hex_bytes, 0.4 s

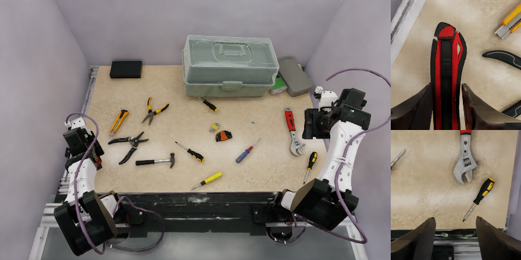R 423 755 401, 1 88 47, 100 -1 0, 49. L -419 896 397, -35 72 60, 87 0 50, 36. Camera 972, 0 88 48, 100 0 0

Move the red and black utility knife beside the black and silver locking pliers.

8446369119BF85D59E69569D8029777FD7F37FDFFF
